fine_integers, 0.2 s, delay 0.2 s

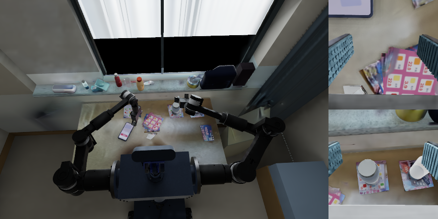R 572 -220 320, 72 -6 -69, -9 -100 0, 83. L 516 151 87, 9 6 -99, 91 -41 6, 72. Camera -133 -28 1413, 49 -3 -87, -5 -100 1
57243,-21981,31977,28588,-1242,12211,8260,51593,15127,8719,26312,17019,1686,7174

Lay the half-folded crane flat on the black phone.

57240,-21966,31977,28603,-1238,12194,8412,45506,9570,7297,23008,21321,602,7432
